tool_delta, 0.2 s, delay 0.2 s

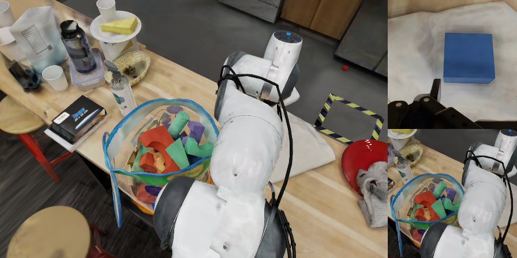R 231 754 537, -1 100 -4, 31 4 95, 88. Camera 882, 0 83 55, 100 0 0

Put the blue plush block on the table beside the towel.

R500496516500500500500
